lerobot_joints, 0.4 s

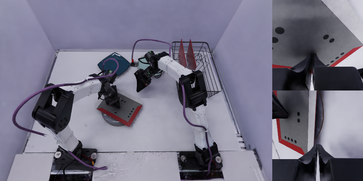R joints 27 137 116 -59 -45 -25, 363 9 67, -22 69 -69, 77 -32 -56, 0. L joints -26 99 60 -37 12 -43, 267 119 42, 13 -28 -95, 26 -92 30, 0. Camera -129 14 855, 52 1 -85, 3 -100 1
{"right_j1.pos": 27.1, "right_j2.pos": 136.7, "right_j3.pos": 116.0, "right_j4.pos": -59.0, "right_j5.pos": -45.2, "right_j6.pos": -25.1, "right_grip.pos": 0, "left_j1.pos": -25.8, "left_j2.pos": 99.0, "left_j3.pos": 60.3, "left_j4.pos": -37.2, "left_j5.pos": 11.6, "left_j6.pos": -42.7, "left_grip.pos": 0}

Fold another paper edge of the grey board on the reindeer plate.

{"right_j1.pos": 27.3, "right_j2.pos": 139.5, "right_j3.pos": 112.7, "right_j4.pos": -56.1, "right_j5.pos": -48.4, "right_j6.pos": -25.8, "right_grip.pos": 0, "left_j1.pos": -25.8, "left_j2.pos": 100.9, "left_j3.pos": 58.7, "left_j4.pos": -38.7, "left_j5.pos": 7.9, "left_j6.pos": -41.3, "left_grip.pos": 0}
